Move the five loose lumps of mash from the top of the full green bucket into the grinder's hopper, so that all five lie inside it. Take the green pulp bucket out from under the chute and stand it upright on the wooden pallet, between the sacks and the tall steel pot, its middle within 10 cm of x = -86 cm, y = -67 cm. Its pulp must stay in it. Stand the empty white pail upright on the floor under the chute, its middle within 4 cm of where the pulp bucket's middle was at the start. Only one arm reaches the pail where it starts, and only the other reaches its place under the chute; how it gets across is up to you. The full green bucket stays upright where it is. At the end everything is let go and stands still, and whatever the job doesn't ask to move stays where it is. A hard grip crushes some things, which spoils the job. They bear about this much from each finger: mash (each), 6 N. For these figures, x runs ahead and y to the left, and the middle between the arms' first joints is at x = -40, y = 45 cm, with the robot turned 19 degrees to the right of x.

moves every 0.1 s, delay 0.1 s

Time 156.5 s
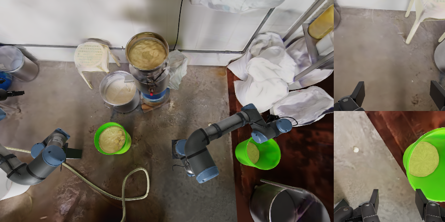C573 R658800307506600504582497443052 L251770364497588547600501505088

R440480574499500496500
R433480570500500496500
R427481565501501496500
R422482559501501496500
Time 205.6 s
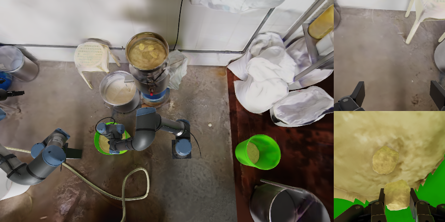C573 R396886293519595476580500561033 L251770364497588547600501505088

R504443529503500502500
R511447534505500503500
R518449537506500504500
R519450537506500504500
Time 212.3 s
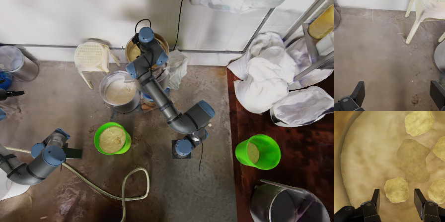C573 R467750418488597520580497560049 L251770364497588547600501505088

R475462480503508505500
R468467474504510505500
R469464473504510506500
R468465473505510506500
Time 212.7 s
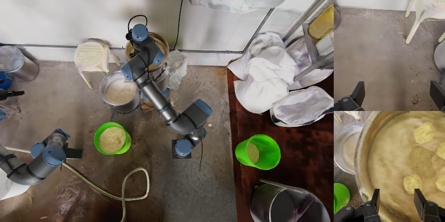C573 R458738411485596524585500553049 L251770364497588547600501505088

R469466473505510507500
R480477483503506504500
R492489492501503502500
hold
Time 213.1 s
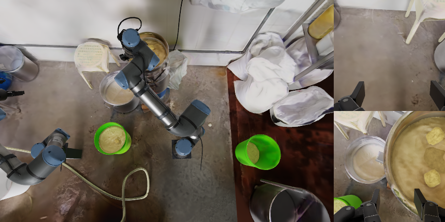C573 R449728403482593531590503544049 L251770364497588547600501505088

hold
hold
hold
R493505500
R475520498498500500500
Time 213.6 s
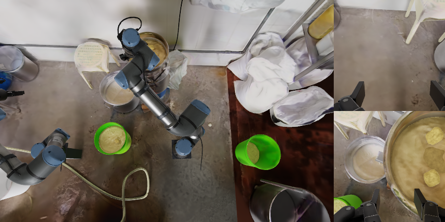C573 R449728403482593531590503543049 L251770364497588547600501505088

R447544495496500500500
R421570487494500500500
R401594475492500500500
R390614458491501500500
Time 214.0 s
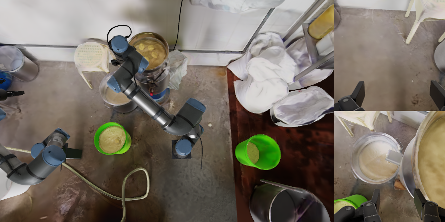C573 R425749399482595525590506543049 L251770364497588547600501505088

R427580468493501500500
R428590454493501499500
R426609436492501498500
R434599440493501498500
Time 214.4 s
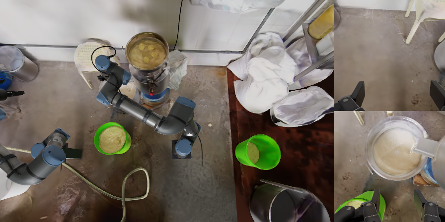C573 R394785382483597516591509541049 L251770364497588547600501505088

R447602431494502497500
R454614414493502496500
R461603421494501496500
R477598419495501496500
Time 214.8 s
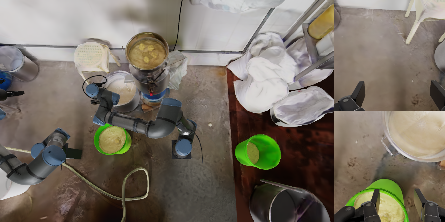C573 R378819358487599509592509539049 L251770364497588547600501505088

R491604411495502495500
R494593420495502495500
R507582427496502495500
R517580427497502495500
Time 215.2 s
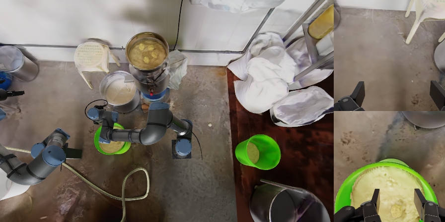C573 R374852330492600504593506536049 L251770364497588547600501505088

R530601407497502493500
R532578427498502495500
R529556447498501496500
R521534468499501497500
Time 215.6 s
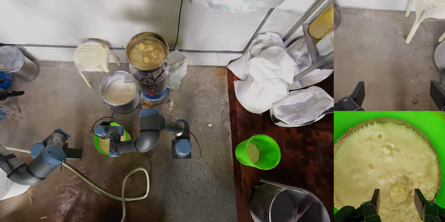C573 R384881302498600501594502534049 L251770364497588547600501505088

R510516486
R503505496
hold
hold
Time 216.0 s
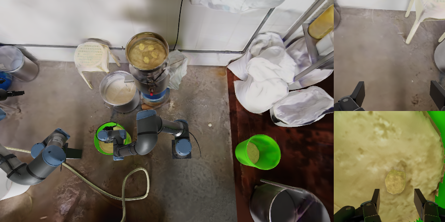C573 R387887297500600500594500533049 L251770364497588547600501505088

hold
R500507501
R500513501
R500517501
R500517500
R501517501
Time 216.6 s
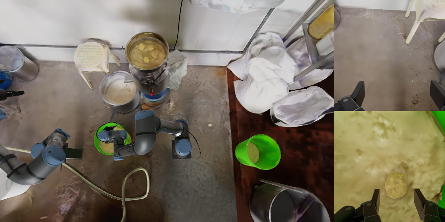C573 R387891297500600500594500533049 L251770364497588547600501505088

R501517501
R501517501
R500517500
R500514500
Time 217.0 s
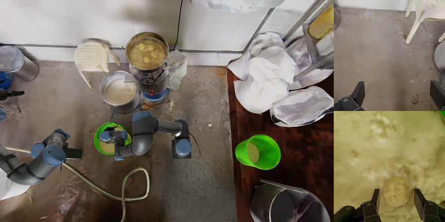C573 R387897297500600500594500533049 L251770364497588547600501505088

R500511500
R500506500500500500483
R500503500500500500483
R500500500500500500484
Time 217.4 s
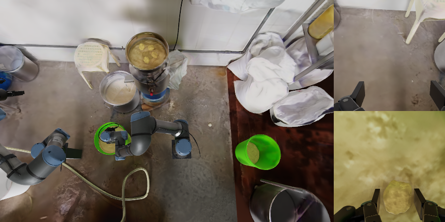C573 R387901297500600500594500533040 L251770364497588547600501505088

hold
R500492500
R500483500
R500460500
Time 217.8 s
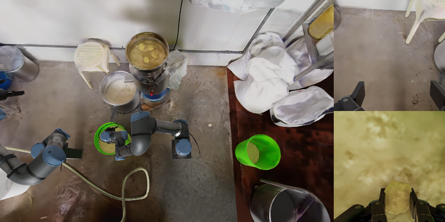C573 R388900297501600500594499533032 L251770364497588547600501505088

R499444500
R501433505
R503435510
R511440522502500502500
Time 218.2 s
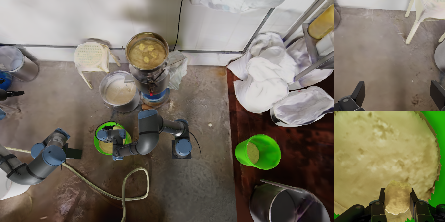C573 R388881298501600500594499533032 L251770364497588547600501505088

R515445530503500503500
R520448537504500503500
R520449537503500502500
R521449537503500502500
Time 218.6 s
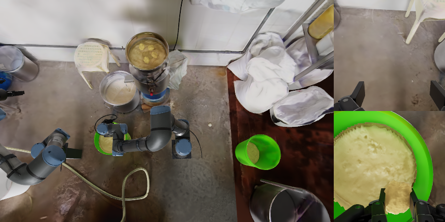C573 R393861308498600504594501533032 L251770364497588547600501505088

R521449537503500502500
R520448537503500502500
R520448537503500502500
R520448537503500502500
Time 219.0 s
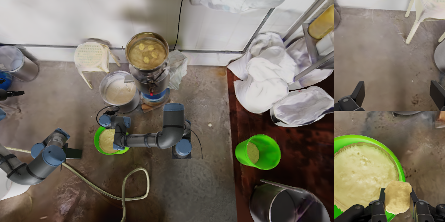C573 R401844322496600507594501533032 L251770364497588547600501505088

R520448537504500503500
R519448537504500503500
R520448537504500503500
R520448537503500502500
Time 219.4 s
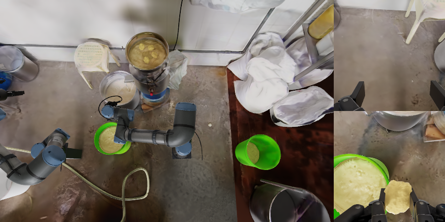C573 R408826335493599512594502533032 L251770364497588547600501505088

R521448537503500502500
R520448536503500502500
R520449536504500502500
R520448537504500502500
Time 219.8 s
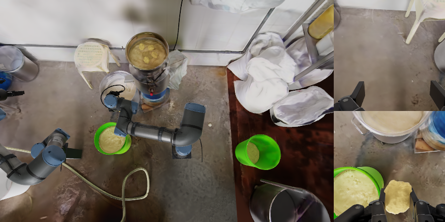C573 R415808348491598516594503533032 L251770364497588547600501505088

R521449537504500502500
R521448537503500502500
R521448536503500502500
R521448537503500503500
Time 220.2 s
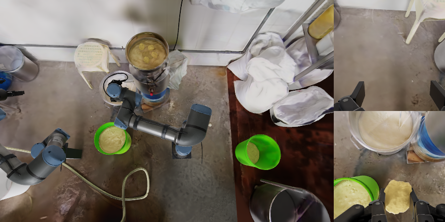C573 R423790361489597520594504533032 L251770364497588547600501505088

R521449537503500503500
R521449537504500502500
R520448536504500502500
R520449536504500502500
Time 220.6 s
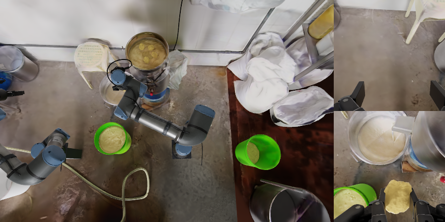C573 R431769376486596525594505534032 L251770364497588547600501505088

R521450537503500502500
R521450537503499502500
R521450537503499502500
R522452538
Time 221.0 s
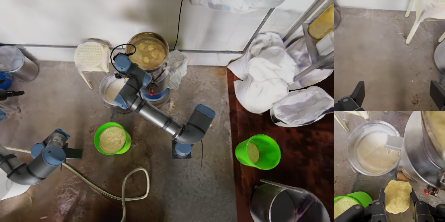C573 R437753388484595528594506534032 L251770364497588547600501505088

R525455539
R527458540
R529458540
R518473526
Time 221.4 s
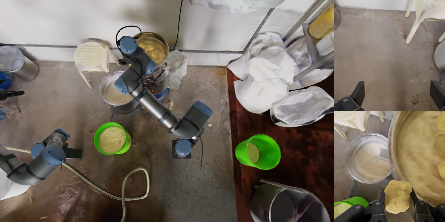C573 R447735404483594529594506535032 L251770364497588547600501505088

R508489511
hold
hold
hold
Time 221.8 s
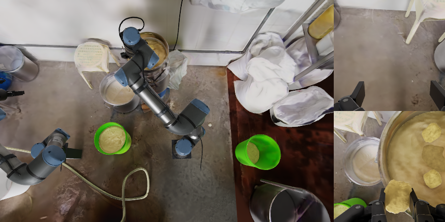C573 R449732407483594529594506535032 L251770364497588547600501505088

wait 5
R501527523497500498500
R508579565492500495500
R515604583489500493500
R512573555492500495500
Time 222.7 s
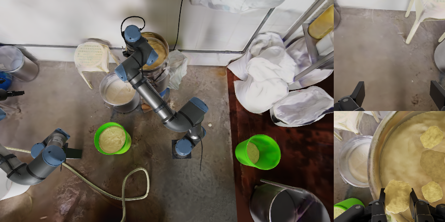C573 R451747420486596524594505534032 L251770364497588547600501505088

R504524517497500498500
hold
hold
hold
R500501500500500500517
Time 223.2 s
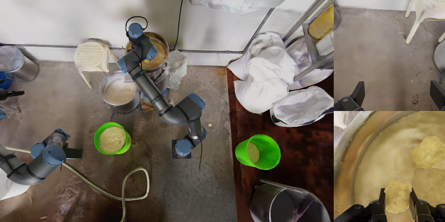C573 R453759428489597519594504534032 L251770364497588547600501505088

R500501500500500500517
R500500500500500500516
hold
hold
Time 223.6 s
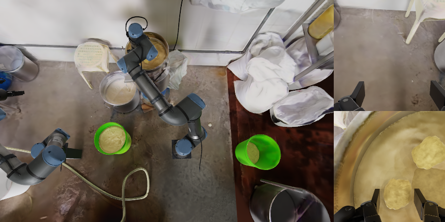C573 R453759429489597519594504534049 L251770364497588547600501505088

hold
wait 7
R500497500
R500493500
R499474498
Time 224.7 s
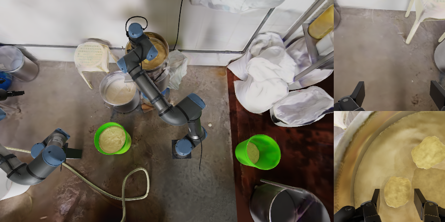C573 R453759428489597519594504534049 L251770364497588547600501505088

R498459495501499500500
R494454482504496501500
R491462470506492501500
R489466461507490501500
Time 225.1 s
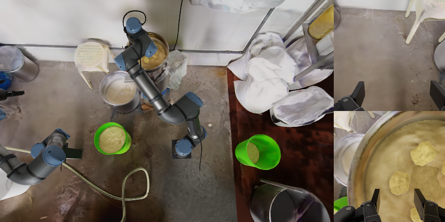C573 R451745423487597522592503538049 L251770364497588547600501505088

R489464460507490501500
R493477474505494501500
R497490488502497501500
hold
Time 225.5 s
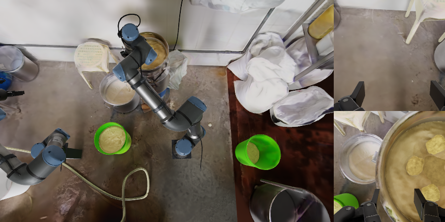C573 R448736413484595527589502546049 L251770364497588547600501505088

hold
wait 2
L496501499500498500500
L485502496499493499500
L467505490498485499500
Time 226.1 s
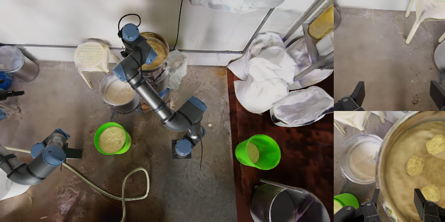C573 R448736413484595527589502546049 L250770364496588547600501507088

L449507482496476498500
L434509473496468498500
L423511462495460497500
L415511449496454497500
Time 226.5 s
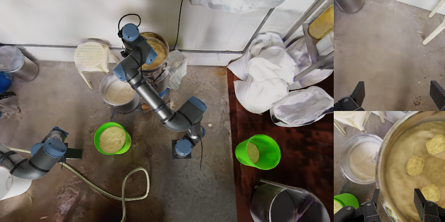C573 R448736413484595527589502546049 L232773356485590540593499537088

L411513434495449497500
L412513419496445497500
L417512404496441498500
L427511391497438499500
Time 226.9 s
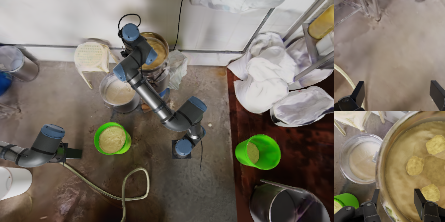C573 R448736413484595527589502547049 L197777327467593516543500590088

L439510379497436500500
L454509372497436501500
L470507367497436502500
L488505368496438503500
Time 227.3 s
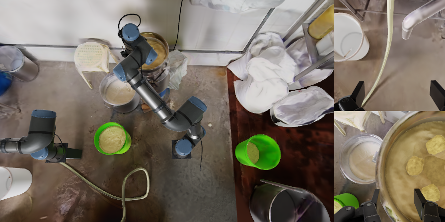C573 R448736413484595527589502547049 L179780288465593487475504597088

L504504371495439504500
L518503379495442505500
L529502389494446505500
L537500401494451505500
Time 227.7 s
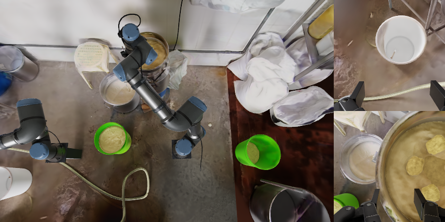C573 R448736413484595527589502547049 L183781238483589458411504545088

L540499415494457504500
L540499430494463504500
L536499446495470503500
L529499462496477502500
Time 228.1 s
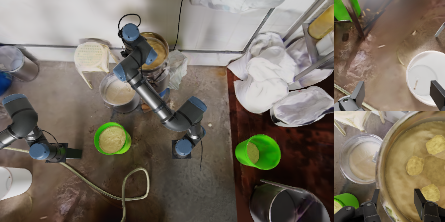C573 R448736413484595527589502547049 L197781211502585447400501497088

L519500477498486501500
L508499490499494501500
L502500497
hold
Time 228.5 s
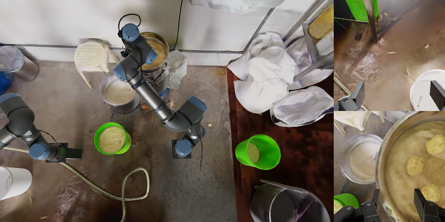C573 R448736413484595527589502547049 L201781205508584447401500485088

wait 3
L499501500
L494506499500498502500
L486513498501496504500
L477521498503493506500
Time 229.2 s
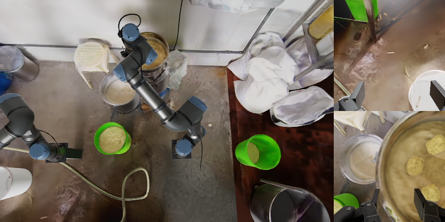C573 R448736413484595527589502547049 L200782205507584447401498484088

L470528498504491508500
L464535499505489509500
L459541501505487511500
L456547504506485511500
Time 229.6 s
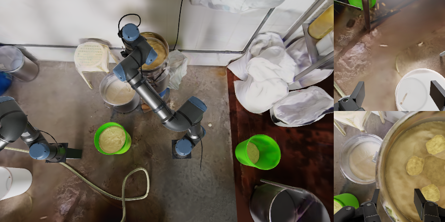C573 R448736413484595527589502547049 L190792204505587451405489472088

L454553507507483512500
L453558510508482512500
L453562514509480512500
L455565518509479511500
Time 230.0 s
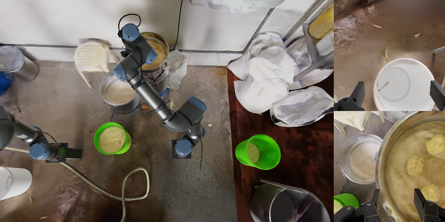C573 R448736413484595527589502547049 L173811206500592460415479451088

L457568522510478510500
L461570526510478509500
L465570530510478508500
L469569532509478507500
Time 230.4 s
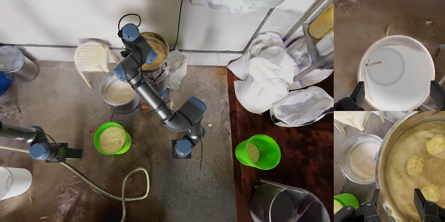C573 R448736413484595527589502547049 L158835214498596471435477428088

L474566534509478506500
L478563534509479505500
L483559534509480503500
L487554533508482502500
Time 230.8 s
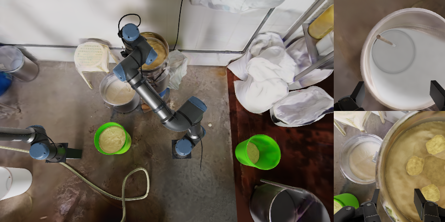C573 R448736413484595527589502547049 L149859226497598481459482411088

L491549531507483501500
L494542527506486501500
L496534522505488501500
L498524517503492500500
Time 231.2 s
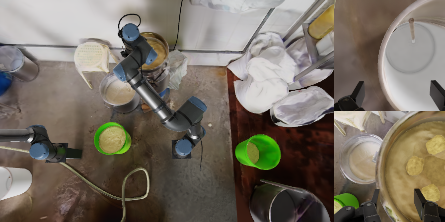C573 R448736413484595527589502547049 L145875236498599489479489403088

L499515511502495500500
L500507505
L499502501
hold
